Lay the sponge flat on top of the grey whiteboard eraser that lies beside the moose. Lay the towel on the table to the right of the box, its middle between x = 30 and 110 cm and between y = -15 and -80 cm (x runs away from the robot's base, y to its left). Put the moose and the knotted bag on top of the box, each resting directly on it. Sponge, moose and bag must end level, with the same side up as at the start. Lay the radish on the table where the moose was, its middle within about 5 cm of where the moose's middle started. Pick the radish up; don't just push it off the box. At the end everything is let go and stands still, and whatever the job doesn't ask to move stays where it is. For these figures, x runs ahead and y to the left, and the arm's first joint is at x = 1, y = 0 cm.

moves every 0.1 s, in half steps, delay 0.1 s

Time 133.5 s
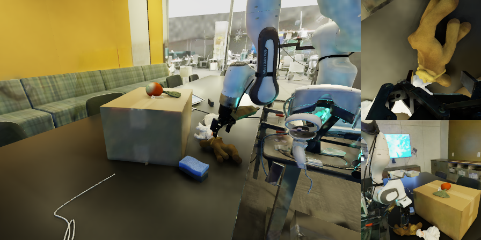C522 R553599440492599514419502442085e589435414

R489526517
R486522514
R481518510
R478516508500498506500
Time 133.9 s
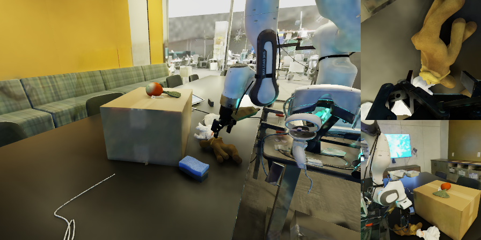C522 R554600441492599514419502442085e587436415

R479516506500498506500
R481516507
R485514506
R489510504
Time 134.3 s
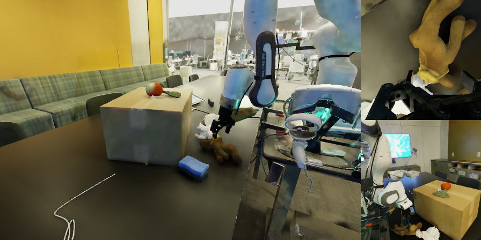C522 R552602442490599514419500441085e586438416

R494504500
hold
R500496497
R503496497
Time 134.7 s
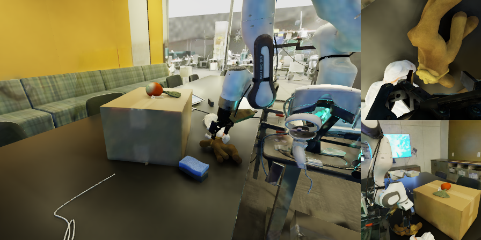C522 R551603442490599514419500441085e585439416

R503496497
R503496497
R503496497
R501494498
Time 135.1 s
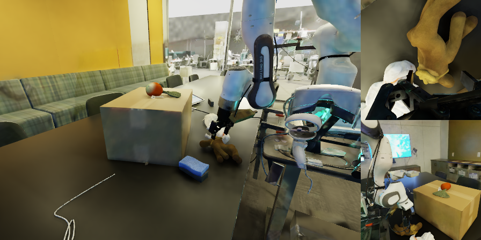C522 R551603442490599514419500441085e585439416

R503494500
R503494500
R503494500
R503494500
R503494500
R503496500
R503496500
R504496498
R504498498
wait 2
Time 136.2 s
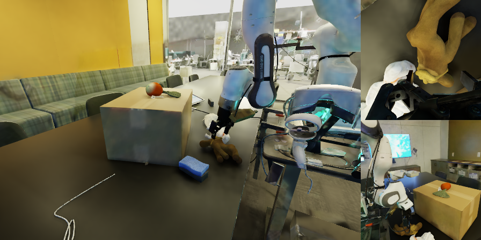C522 R551602441490599514419500441085e586438416

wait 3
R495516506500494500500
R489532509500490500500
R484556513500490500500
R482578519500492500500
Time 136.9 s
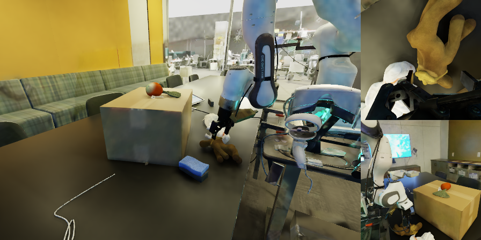C522 R552603441490599513420500440085e585440416

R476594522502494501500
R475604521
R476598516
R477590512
